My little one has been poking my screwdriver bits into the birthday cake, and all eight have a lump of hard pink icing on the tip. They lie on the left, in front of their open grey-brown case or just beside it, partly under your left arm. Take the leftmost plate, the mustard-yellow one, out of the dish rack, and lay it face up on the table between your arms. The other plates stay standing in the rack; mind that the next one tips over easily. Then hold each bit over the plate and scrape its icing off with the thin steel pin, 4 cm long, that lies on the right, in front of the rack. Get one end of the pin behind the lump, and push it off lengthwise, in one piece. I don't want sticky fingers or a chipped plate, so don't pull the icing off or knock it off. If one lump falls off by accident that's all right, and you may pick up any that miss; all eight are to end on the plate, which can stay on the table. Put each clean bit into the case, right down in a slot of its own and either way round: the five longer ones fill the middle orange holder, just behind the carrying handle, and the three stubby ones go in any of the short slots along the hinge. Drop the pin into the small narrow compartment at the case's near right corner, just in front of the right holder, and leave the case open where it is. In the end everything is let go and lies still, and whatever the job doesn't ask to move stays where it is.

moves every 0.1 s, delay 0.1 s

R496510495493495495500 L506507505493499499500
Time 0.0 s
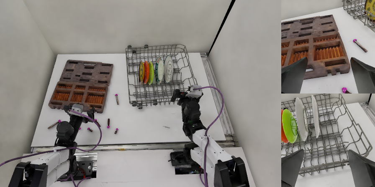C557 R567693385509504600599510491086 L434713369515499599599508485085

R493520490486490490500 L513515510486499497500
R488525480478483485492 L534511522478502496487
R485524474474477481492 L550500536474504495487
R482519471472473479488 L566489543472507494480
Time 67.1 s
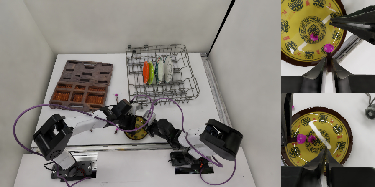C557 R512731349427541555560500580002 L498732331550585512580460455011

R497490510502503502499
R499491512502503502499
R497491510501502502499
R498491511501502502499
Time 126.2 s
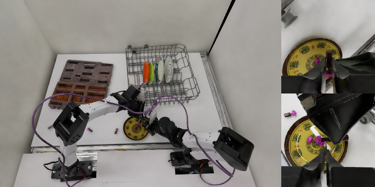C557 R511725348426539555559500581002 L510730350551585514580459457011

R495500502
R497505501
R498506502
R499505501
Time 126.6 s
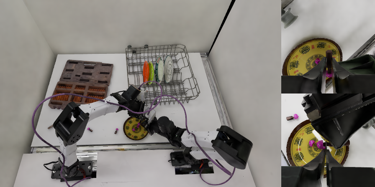C557 R510724349425538554559500581002 L510730350551585514580459457011

R500505500499500499499
R500504500
R501504500
R501504500
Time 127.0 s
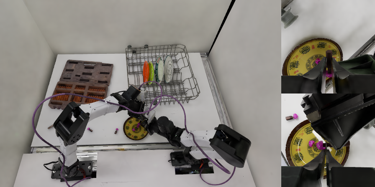C557 R509725349425538554559500581002 L510730350551585514580459457011

R501503500
R501503500
R501503500
R501503500
R501503500
R501502500
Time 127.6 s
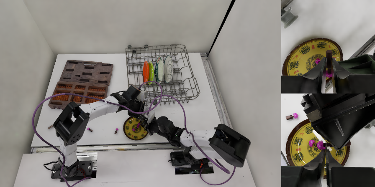C557 R509725349425539554558500581002 L510730350551585514580459457011

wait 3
R500501500
R499502500
R498502498
R498502497500499500499
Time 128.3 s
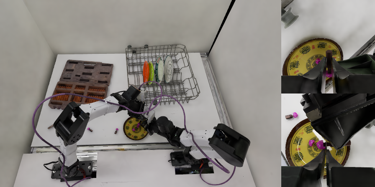C557 R509726349425539553558500581002 L510731350550585514581460457011

R496500494500498500499 L501498500
R495500493501497501499 L501497501
R493500490501496501499 L502497501
R492499487500495501499 L502497501
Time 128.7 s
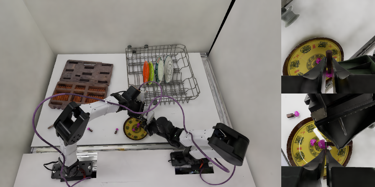C557 R509726348425540553557500582002 L509731350549586514581460457011

R491499484500494501499 L504496502
R490499482500492501499 L505496504502500498490
R489499479500491501499 L505496505503500497490
R487498477499489502499 L506495507504500497490
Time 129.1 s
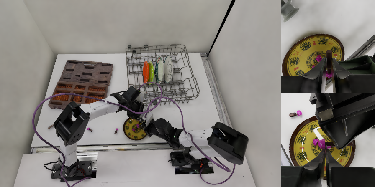C557 R507726346424540552556498583002 L508731348548587511582460458011

R487499475499489502499 L506495508504500497490
R489498478499490502499 L504496504502500498490
R492499482499492501499 L497502497
R492499483499493501499 L492507492497500503490
